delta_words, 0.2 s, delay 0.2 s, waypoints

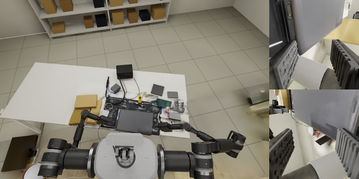R 182 1327 435, -86 50 11, 50 86 -6, 44. L -217 1356 486, 84 52 -16, 51 -85 -9, 36. Camera 1428, 0 84 54, 100 0 0

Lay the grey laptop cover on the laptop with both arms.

R right 1 up 6 away 1 tipaway 0 open 5 L left 1 up 17 away 2 ccw 1 open 14
